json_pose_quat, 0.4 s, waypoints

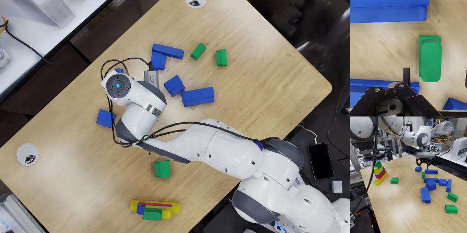R 731 121 99, -1 -1 -100, -75 67 0, 61. Camera 520 119 1339, 5 -5 -100, -71 -70 0
{"arm": {"position": [0.731, 0.121, 0.099], "rotation": [0.005, 0.408, -0.913, 0.001], "gripper": 0.061}}

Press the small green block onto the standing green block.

{"arm": {"position": [0.735, 0.123, 0.100], "rotation": [0.005, 0.416, -0.909, 0.000], "gripper": 0.060}}
